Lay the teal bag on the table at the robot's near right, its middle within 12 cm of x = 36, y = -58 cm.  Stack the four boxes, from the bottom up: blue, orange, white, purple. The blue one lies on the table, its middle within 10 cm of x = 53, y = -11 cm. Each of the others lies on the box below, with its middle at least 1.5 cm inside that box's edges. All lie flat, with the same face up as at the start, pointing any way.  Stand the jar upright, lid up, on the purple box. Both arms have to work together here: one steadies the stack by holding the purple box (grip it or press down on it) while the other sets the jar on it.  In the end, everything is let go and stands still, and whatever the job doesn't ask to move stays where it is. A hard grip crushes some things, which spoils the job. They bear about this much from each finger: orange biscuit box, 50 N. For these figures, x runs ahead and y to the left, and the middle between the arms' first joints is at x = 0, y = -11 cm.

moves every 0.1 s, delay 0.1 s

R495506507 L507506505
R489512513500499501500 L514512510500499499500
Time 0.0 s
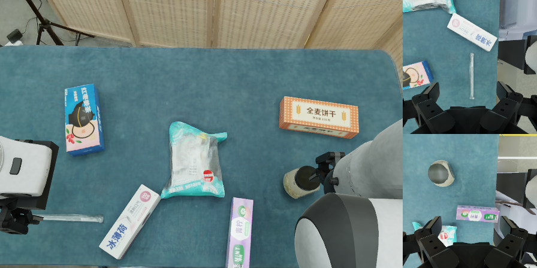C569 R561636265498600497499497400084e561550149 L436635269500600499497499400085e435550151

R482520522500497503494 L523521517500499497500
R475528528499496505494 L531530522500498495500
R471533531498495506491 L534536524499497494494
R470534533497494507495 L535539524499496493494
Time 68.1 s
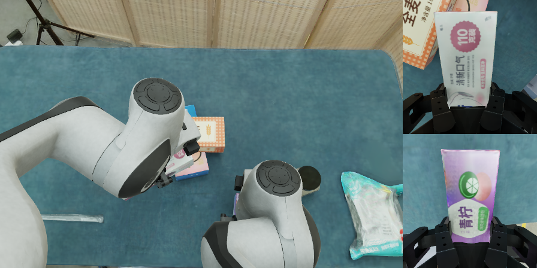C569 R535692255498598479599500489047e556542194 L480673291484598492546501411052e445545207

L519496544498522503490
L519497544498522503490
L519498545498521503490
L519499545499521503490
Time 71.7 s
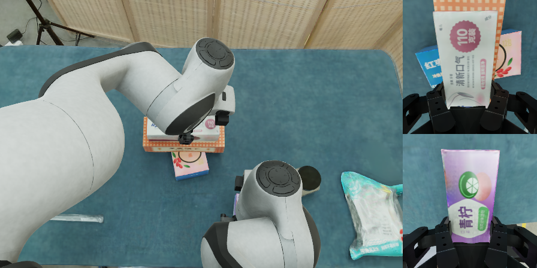C569 R535693255498598479599500489047e556542194 L496682321479598500502500400064e453559235

L501505500500499499517
L502503501500499499508
L502502501
hold
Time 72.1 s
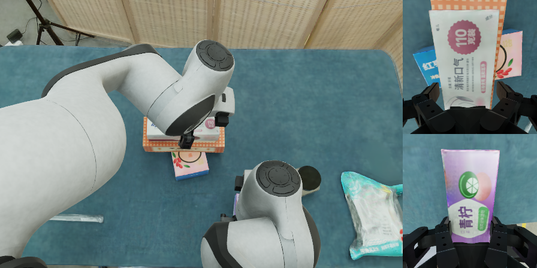C569 R535693255498598479599500489047e556542194 L496683321479598499502500400085e453560236

hold
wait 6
R497496505 L500490499
R494492511500501500490 L500480499
R488485521500508500490 L500466499
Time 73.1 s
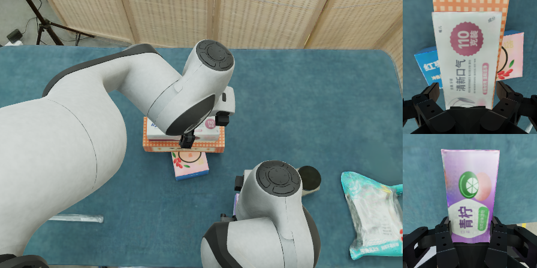C569 R535692255498598480599500489047e556542194 L496683322479598500502500400085e453560236

R483478529499514500490 L498454496
R479474534498520500490 L489449493499501494500
R477472536497523501490 L480448490498502488500
R476472536497524501490 L467454488498503482500
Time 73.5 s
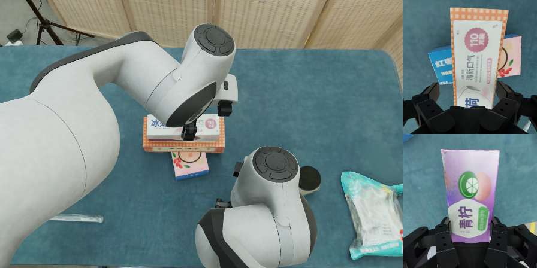C569 R531687263495598483597500475047e556542194 L497674324483599501504502400085e451557233

R476474536496525501490 L457461485499503478500
R477475536496525501490 L453468484500503475500
R477477537495525501490 L453472482501503474500
R478478538495526501490 L454475482502503474500
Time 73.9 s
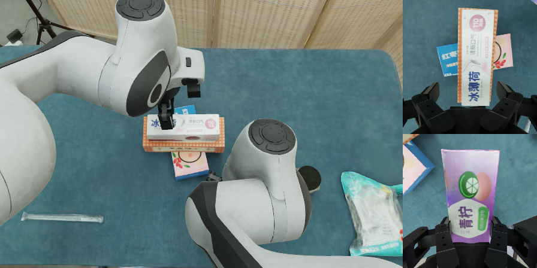C569 R524679273490598486587502451047e556542194 L487662325507600499505499400085e444551224

R478479539495526501490 L456477482503503474500
R478480540495526501490 L456482483503503474500
R478480540495525501490 L456486484503503474500
R478481541495525501490 L464498483502504480500
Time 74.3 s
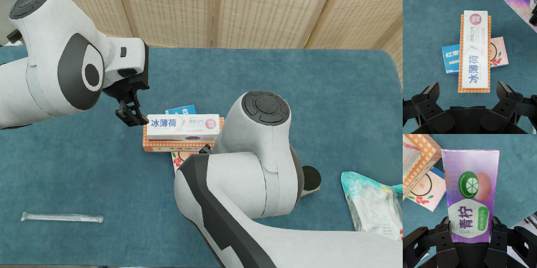C569 R517672284486598489571503430047e555543198 L474656325535594501506499400085e438547217

R478481542495525501490 L474507482501504485500
R478482542495526501490 L489507483500504491500
R479483543495526501490 L500504484500504495500
R479484543495525501490 L504501486500504497500
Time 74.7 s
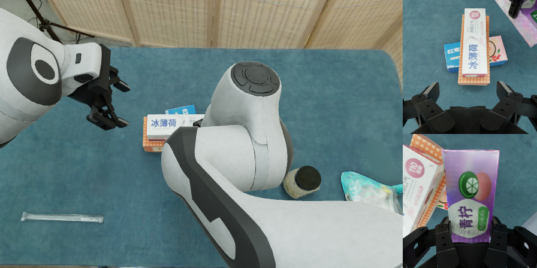C569 R510665296482598493550503414047e554544203 L465657324548588503506500400085e435547216

R479486544495525501490 L505499488500504498500
R478489545496525500490 L504499488500504498500
R478491546496525500490 L504499488500504498500
R479499546496523499490 L503498489500503498500
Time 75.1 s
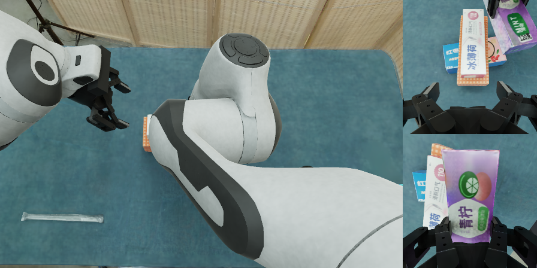C569 R502660307479598498525503403047e553546209 L465657323549587502505500400085e435547216

R482506543496520498490 L502498491
R488510537497515498490 L500497494
R494517529498509498490 L499496496
R499521522499504498490 L498497498
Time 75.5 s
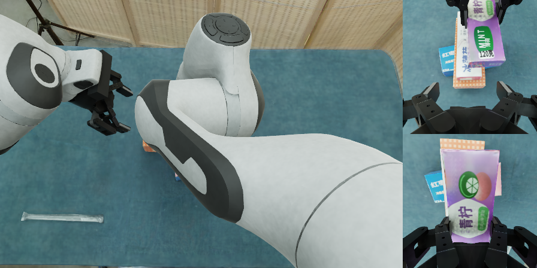C569 R496660316477597500505501400047e551549216 L466658321550586501502500400085e435547215

R502521518499502498490 L498498499
R504520515
R504516514
R505513513
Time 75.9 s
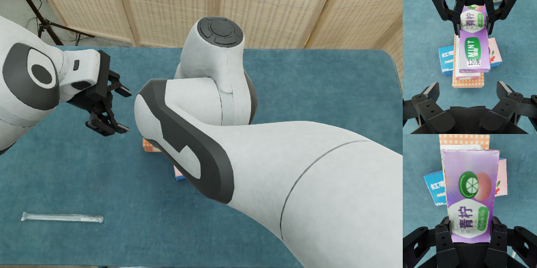C569 R494665318477597499502499400047e550551221 L466657320550587501502500400085e436546214

R505512512 L501501501
R505512511 L501501502
R506512511 L501501502
R506510511 L500501502
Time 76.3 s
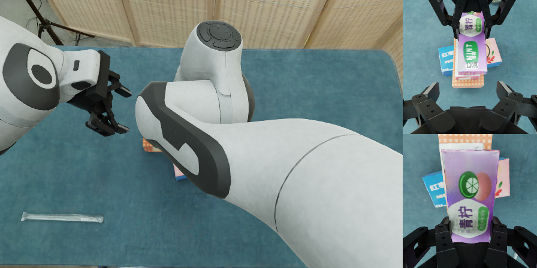C569 R494668319477597499502499400047e549552223 L466657320550586501502500400085e436546214

R506508510 L500501502
R506506510 L500501502
R506504510 L500501502
R507503510 L500501502
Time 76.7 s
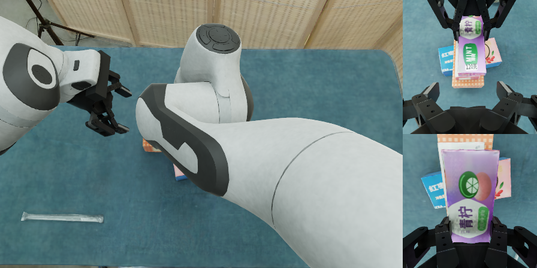C569 R494670319477597499502499400047e549552224 L466657320550586501502500400085e436546214

R507503510 L500501502
R506503509 L500501502
R504503507 L500501502
R502502503 L500501502
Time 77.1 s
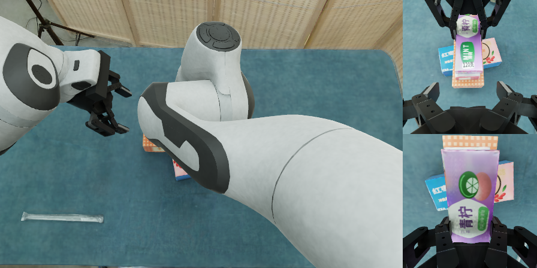C569 R495670321479598499502500400047e549553225 L466657320550586501502500400085e436546214

L500501502
L500500502
L500500502
L500499502
L500499502
hold
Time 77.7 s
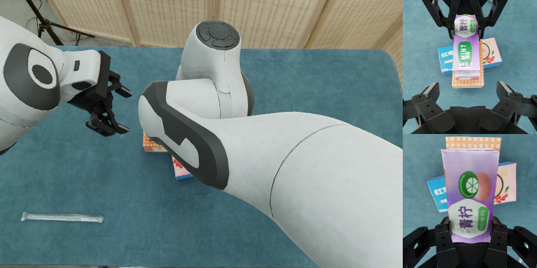C569 R495671322479598500502500400047e549553226 L466657320550586501502500400085e436546214

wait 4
R500502498
R500505498
R500507498
R500509498
R500508499500500500537
R500508499500500500537
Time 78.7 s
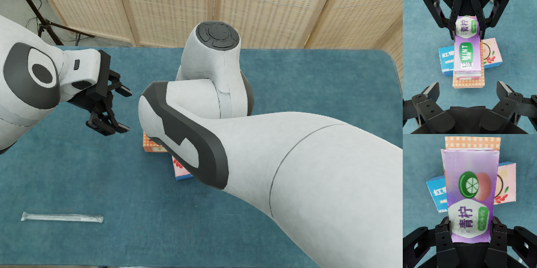C569 R495671322479598499502500400047e549554226 L466657321550586501502500400085e436546215

R500507499500500500537
R500506499500500500530
R500505500501500500521
R500504500501500500513
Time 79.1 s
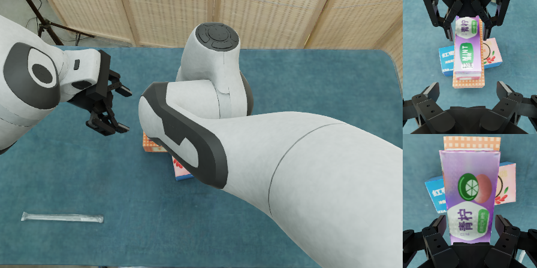C569 R495672321479598499502499400075e549554226 L466657321550586501502500400085e436546215

R500504500501500500505
R500503501
R500502501
hold
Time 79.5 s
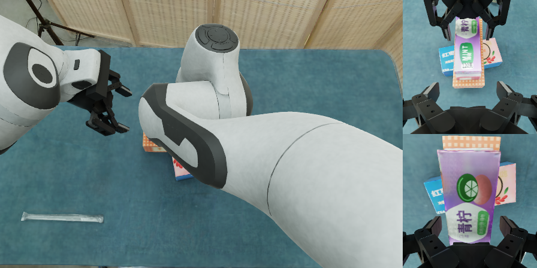C569 R495673321479598499502499400084e548554227 L466657321550586501502500400085e436546215

hold
hold
hold
hold
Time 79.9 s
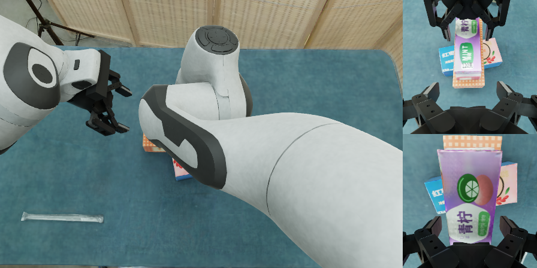C569 R495673321479598499502500400084e548554226 L466657321550586501502500400085e436546215

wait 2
R501491500
R501482500
R501469500
R501458499
R510454494
R519455489
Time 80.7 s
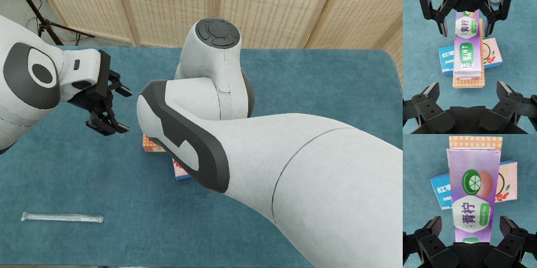C569 R495667322479598501503502400084e549552224 L466657321550586501502500400085e436546215

R532466484
R540475480497500500500
R546486475497499501500
R548491472497498502500
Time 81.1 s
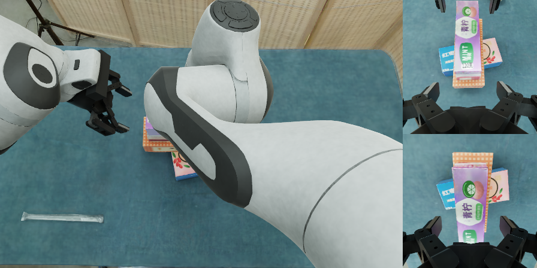C569 R503657321480598502501503400084e552549217 L466657321550586501502500400085e436546215

R547494471497498503500
R545494470497498503500
R543495470497498504500
R542496470497498504500
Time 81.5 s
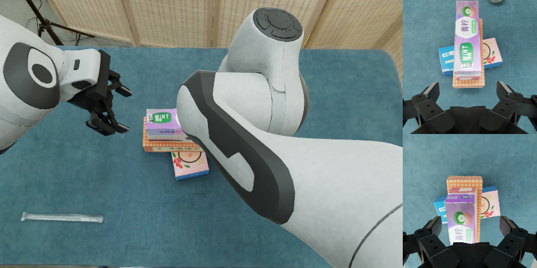C569 R517657316481598502501502400084e555546210 L466657321550586501502500400085e436546215

R542497471498498504500
R541498471498498504500
R541499471498498504500
R540500472498498505500
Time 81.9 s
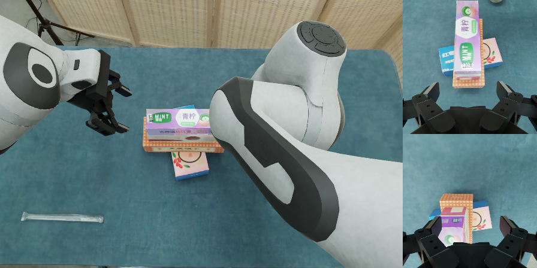C569 R531658311480598501501501400084e558544204 L466657321550586501502500400085e436546215

R540501473498498505500
R539501473499498505500
R539502474499498505500
R538503474499498505500
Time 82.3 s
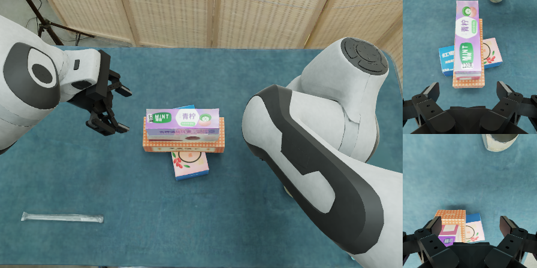C569 R544660305480598500501501400084e560543200 L466657321550586501502500400085e436546215

R537504475499498505500
R537505476499498505500
R536507476499498505500
R536508477500498505500
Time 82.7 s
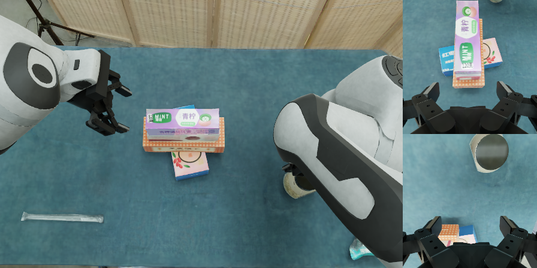C569 R558663299479598500501500400084e562543197 L466657321550586501502500400085e436546215

R535510478500498505500
R533510480500499504500
R523507485501499504500
R518508489501499504500
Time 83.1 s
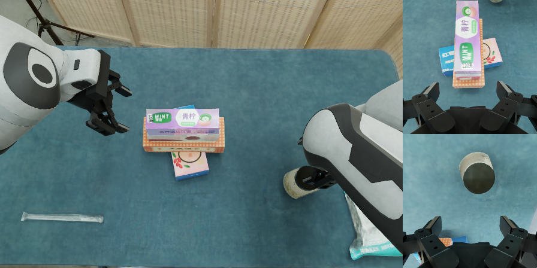C569 R569667294477597498501498400084e564543196 L466657321550586501502500400085e436546215

R515509492502498503500
R513509493502499503500
R512510494502499503500
R509508496501499503500
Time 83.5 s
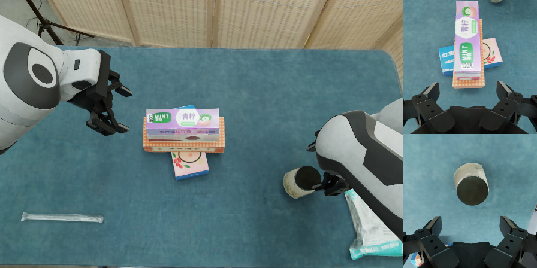C569 R575670291477597498502499400084e565543196 L466657321550586501502500400085e436546215

R507509498501499503500
R505509500501499503500
R504510501502499503500
R504511501502499503500
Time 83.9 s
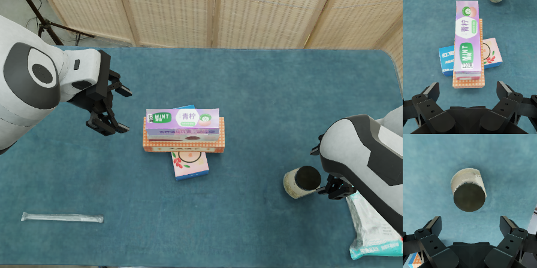C569 R577672289477597498502499400084e565543197 L466657321550586501502500400085e436546215

R504511500501499503500
R503509500501499503500
R502506501501499503500
R501504502501500503500
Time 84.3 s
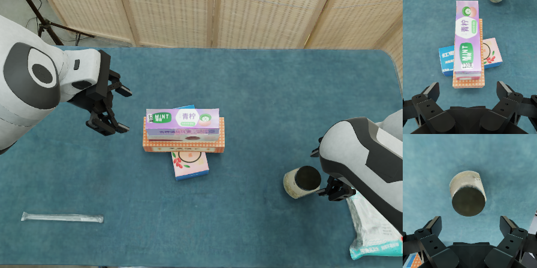C569 R578675289477597498502499400084e566543199 L466657321550586501502500400085e436546215

R501502502502500503500
R501501502502500503500
R500501502502499503500
hold
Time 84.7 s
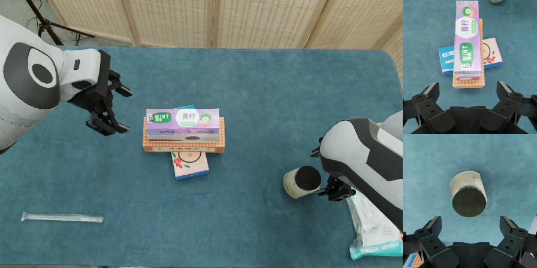C569 R578675289476597499502499400084e566543199 L466657321550586501502500400085e436546215

hold
hold
hold
hold
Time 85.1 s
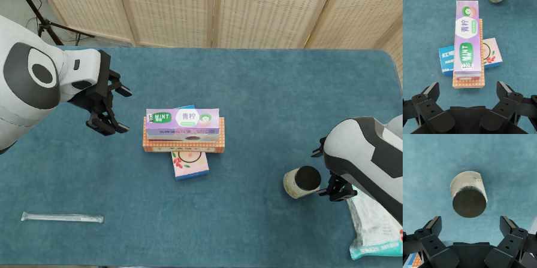C569 R578675289474597500503500400084e566543199 L466657321550586501502500400085e436546215

hold
hold
hold
hold
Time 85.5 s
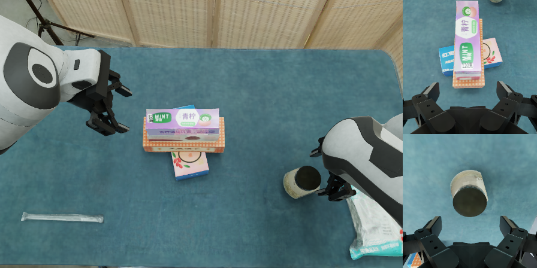C569 R578675289474597500503500400084e566543200 L466657321550586501502500400085e436546215

R501506501 L506506500
R500513501 L512511501
R500521501 L520519501
R499526500 L526527503
R499529499 L528531503
R499529499 L529532504
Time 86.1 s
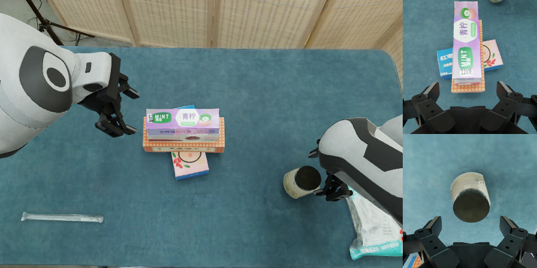C569 R578680290474597500502501400084e566544204 L471660320549587501501500400085e436547216

R499526499 L525528504
R499523499 L522524504
R498520500 L519521504
R498517500 L517518504
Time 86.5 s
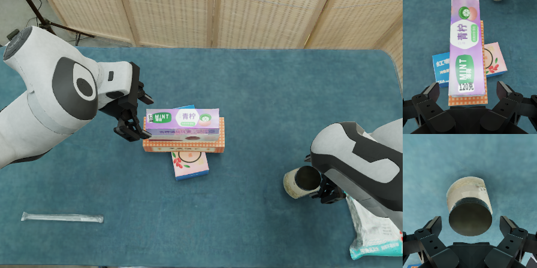C569 R578688290474597500502500400084e567546210 L478667321549587500501499400085e437549221

R498512501 L512513504
R498506501 L508509504
R498502501500500500460 L505506504501498499460
R498500502500500500460 L503504504501498499460
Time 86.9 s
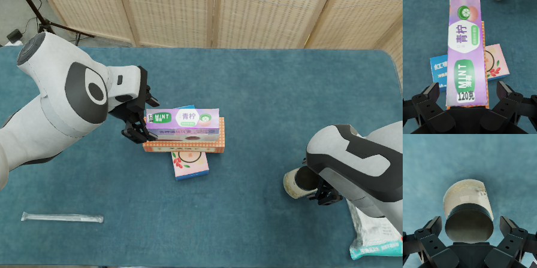C569 R578692289474597499502500400082e567547213 L481670321549587500501499400083e438550223

R498499502500500500460 L503503503500499499460
R498499502500500500460 L502502501500500499460
R498492501500500500460 L500501501500500499460
R498485499499500500460 L499500501500500499460
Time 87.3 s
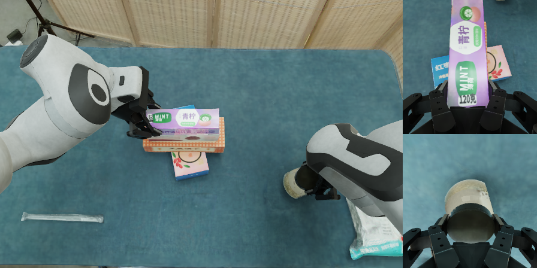C569 R578691290474597500502500400060e567547213 L482671321550587501502500400051e438550224

R498476499499500500460 L499500501500500500460
R498469499499500500460 L500500501500501500460
R498466498 L500500501500501500460
R499468497
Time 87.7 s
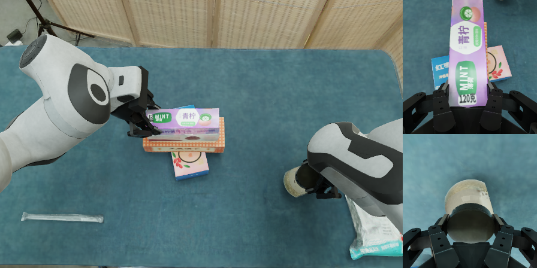C569 R578689291474597500503501400060e567546211 L482671321550587501503499400047e438550224

R500471496
R501475495
R501478494
R501479494
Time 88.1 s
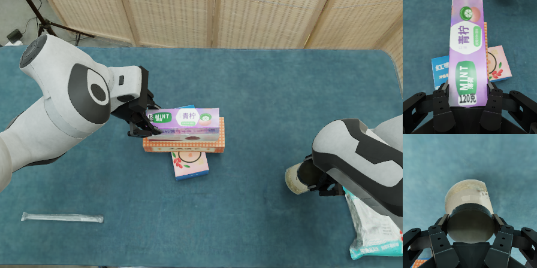C569 R578683291474597501503502400060e566545207 L482671321550587501503499400047e438550224

R501479494
R501479494
R502481494
R502483494
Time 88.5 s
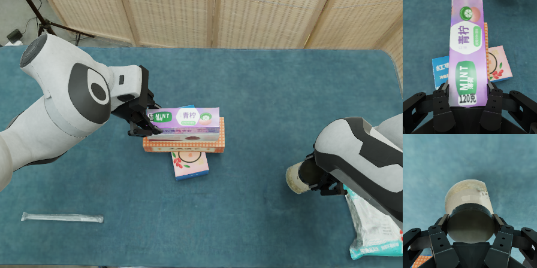C569 R577680291474596501503502400060e566544205 L482671322550586501503500400047e438551224

R503486494
R503488494
R503489494
R502489494
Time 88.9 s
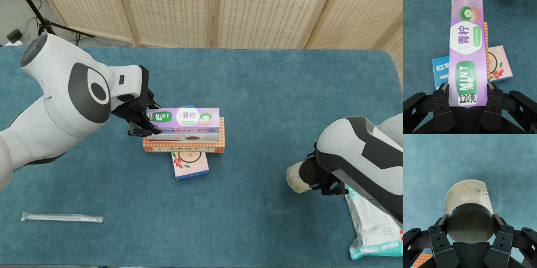C569 R577679291474596501503502400060e566544203 L482671322550587501502500400047e438551224

R502490496
R501492498
R500496499
hold
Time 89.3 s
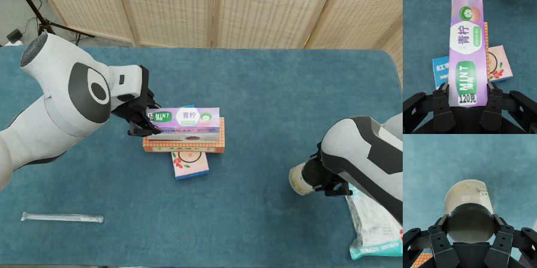C569 R578676290474597499502500400060e566543201 L482671322550587501502500400047e438551224

R499502500
R499503500
R499503500
R499503500
R499503500
R500503500
R500503500
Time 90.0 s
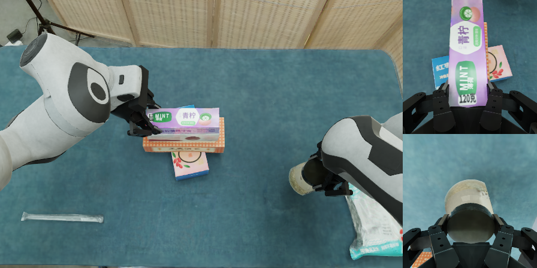C569 R578676290474597499502500400060e566543200 L482671322550587501502500400047e438551224

R501502500
hold
hold
hold
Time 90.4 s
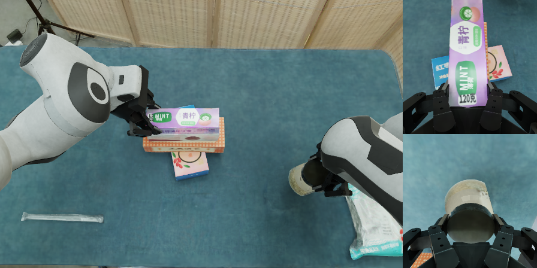C569 R578677289474597499502499400060e566543201 L482671322550587500502499400047e438551224

hold
R498493503
R496487503
R489477506
R482468508
R474462510
R468460511
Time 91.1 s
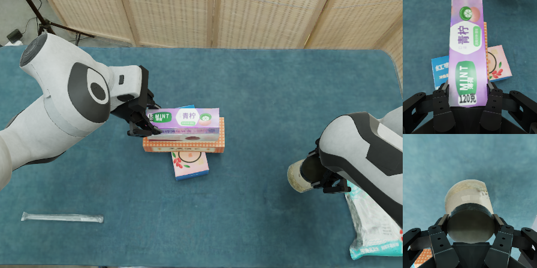C569 R575673291474597499502500400060e565543199 L482671322550587500502499400047e438551224

R465462511
R465464511
R465467511
R465469511
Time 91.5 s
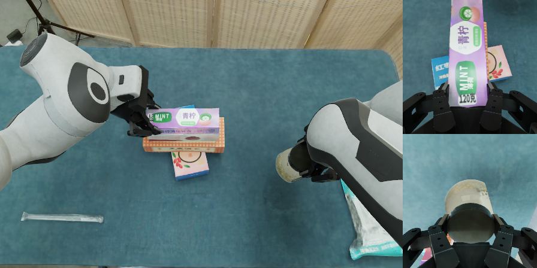C569 R565663296474597500502500400060e563542194 L482671322550587500502499400047e438551224

R464470511
R464470512
R463471512
R463471513
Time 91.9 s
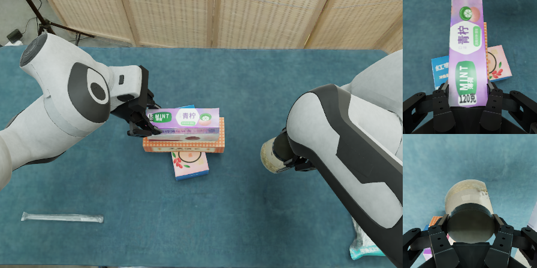C569 R554655300474597500502500400060e562542193 L482671321550587500502499400048e438551224

R463472513
R463473514
R463475514
R462476515
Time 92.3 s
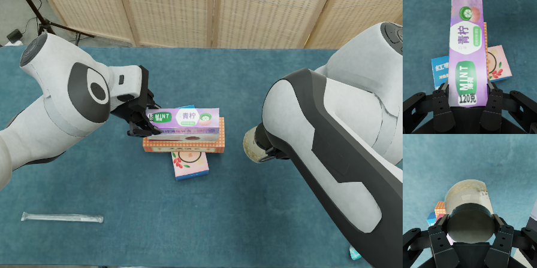C569 R543648304474597500502501400060e561542193 L482671321550587500502499400048e438551224

R462478516
R461480518
R461482519
R460483519
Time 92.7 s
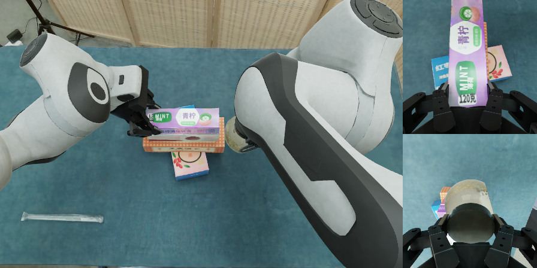C569 R531642308474597501502501400060e559542194 L482671322550587500502499400048e438551224

R460484520
R459484520
R459486520
R458487521
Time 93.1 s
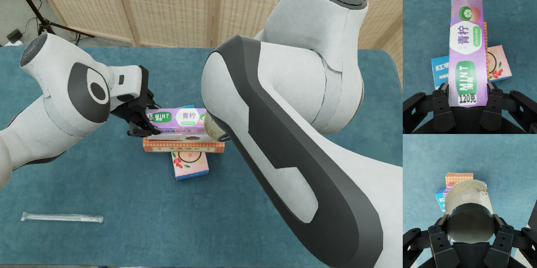C569 R519637312474597501502501400060e557543199 L482671322550587500502499400048e438551224

R458491521
R457493521
R459501521
R464506519
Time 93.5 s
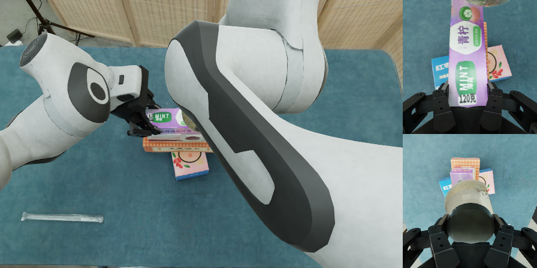C569 R507635317474597501502501400060e555544205 L482671322550587500502499400048e438551224

R472509516
R482513513
R489514511
R493513510
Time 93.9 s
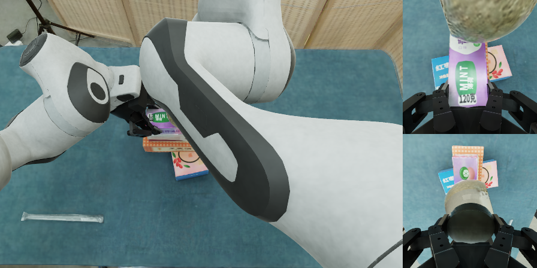C569 R499638320474597498502499400060e553546211 L482671322550587500502499400048e438551224

R494511509
R494509508
R494507507
R495507506
